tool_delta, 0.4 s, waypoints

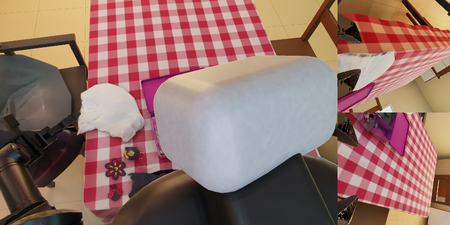R 469 660 362, -45 57 68, 84 1 55, 92. L -357 844 432, 52 34 78, 60 -79 -6, 51. Camera 861, 0 88 47, 100 0 0

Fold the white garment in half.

L491504519500500500501
